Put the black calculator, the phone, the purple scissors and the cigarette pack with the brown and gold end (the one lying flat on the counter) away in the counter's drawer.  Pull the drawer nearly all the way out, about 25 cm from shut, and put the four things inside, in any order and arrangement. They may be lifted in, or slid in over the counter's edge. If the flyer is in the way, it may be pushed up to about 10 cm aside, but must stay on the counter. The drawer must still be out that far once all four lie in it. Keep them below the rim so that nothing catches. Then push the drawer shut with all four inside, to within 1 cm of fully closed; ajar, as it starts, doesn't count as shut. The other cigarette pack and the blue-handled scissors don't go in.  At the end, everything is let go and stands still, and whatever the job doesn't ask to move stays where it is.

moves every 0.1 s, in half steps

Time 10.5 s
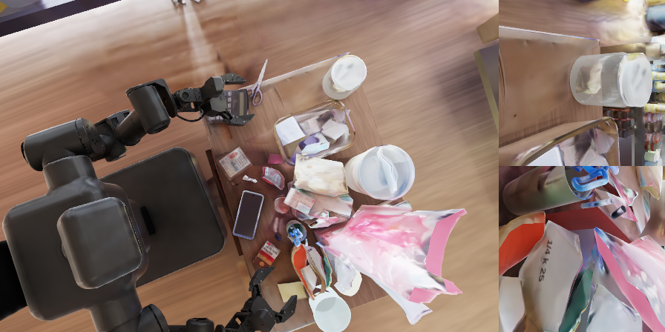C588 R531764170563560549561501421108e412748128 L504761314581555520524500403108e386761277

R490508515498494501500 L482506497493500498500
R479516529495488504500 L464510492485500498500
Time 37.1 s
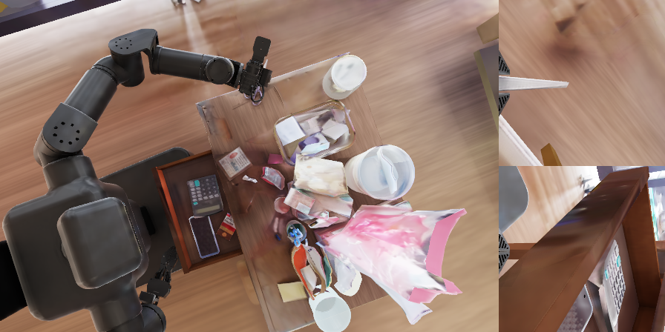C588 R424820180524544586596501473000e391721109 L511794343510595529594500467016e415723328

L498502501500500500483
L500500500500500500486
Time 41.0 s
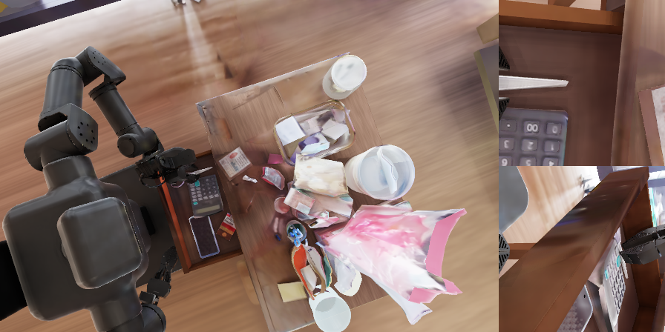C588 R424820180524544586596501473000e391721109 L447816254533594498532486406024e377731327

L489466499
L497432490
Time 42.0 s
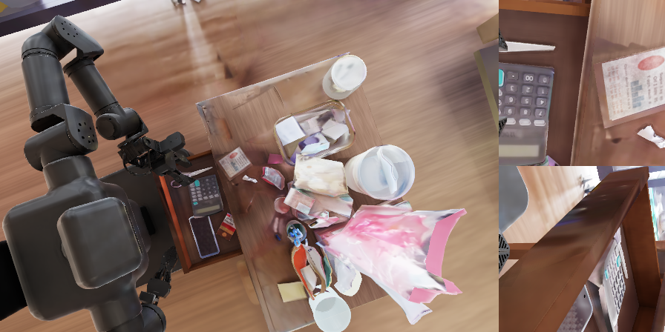C588 R424820180524544586596501473000e391721109 L447791253543587475528461412058e370708337

L497500505
hold
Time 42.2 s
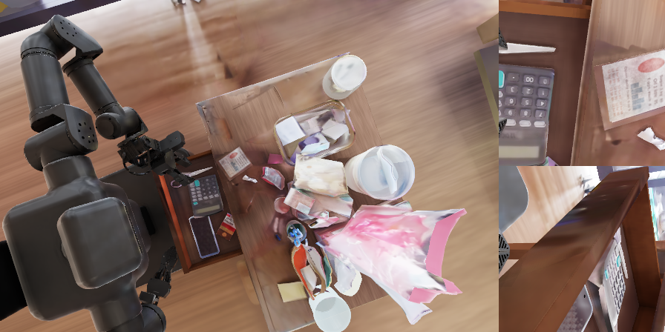C588 R424820180524544586596501473000e391721109 L447791253543587475528461412059e369708337

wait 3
R511500503
R521500508
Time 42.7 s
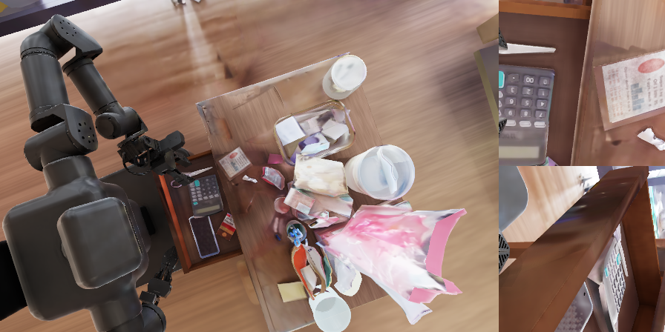C588 R425820181525544586596501472000e391721109 L447791253543587475528461413059e369707337

R537498514
R548498515501500498500
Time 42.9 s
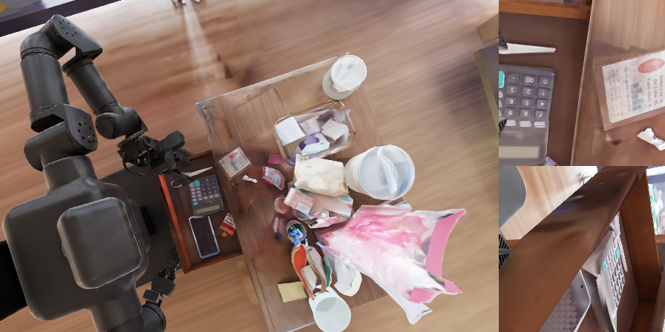C588 R428821182525544586596501472000e391721109 L447791253543587475528461413059e369707337

R569494523505506496500
R594490531507514496500
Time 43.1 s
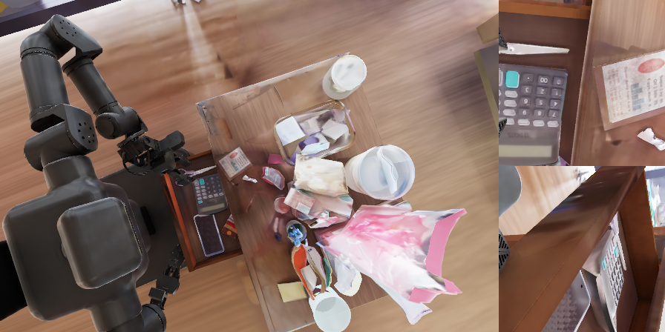C588 R435821184527543586595501470000e393723109 L447791253543587475528461413059e369707337

R606488534507516494500
R603486532507516494500
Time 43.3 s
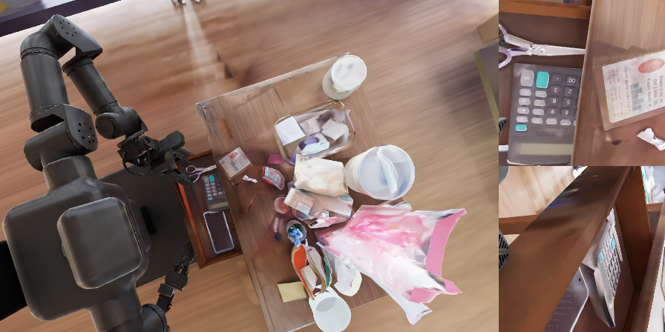C588 R445820187532541585594501465000e394725110 L447791253543587475528461413059e369707337

R601488533507514494500
R603488532507514496500
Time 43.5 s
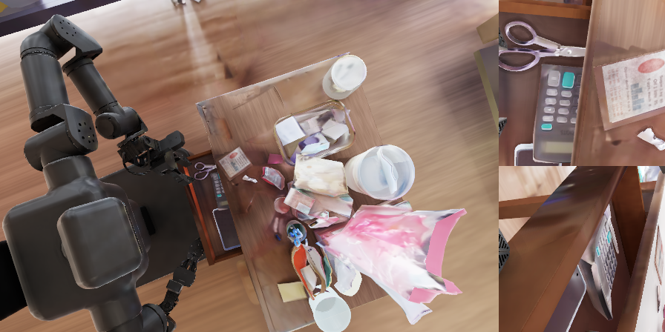C588 R454820190536540584592501460000e395728112 L447791253543587475528461413059e369707337

R606490534507516496500
R604490534507516494500
